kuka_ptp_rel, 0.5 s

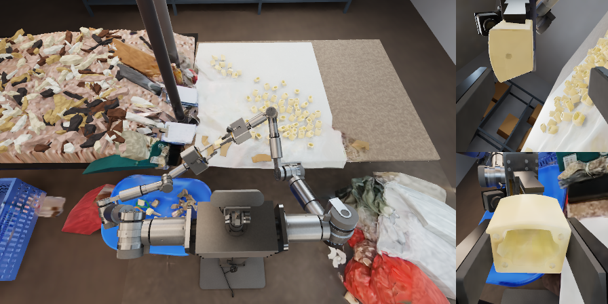R joints 158 -105 -80 -44 57 113 -48, 477 51 469, -33 86 -39, 89 15 -43, 34. L joints -106 -50 161 -122 -59 -20 93, 452 101 432, 45 -85 26, -33 -43 -84, 52. Camera -151 29 1518, 47 -1 -88, -2 -100 0

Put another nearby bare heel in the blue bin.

R: GRIP(22.7)
L: PTP_REL {A1 -0.51, A2 -0.69, A3 0.09, A4 0.04, A5 -0.02, A6 -0.14, A7 -0.21}
L: GRIP(52.1)
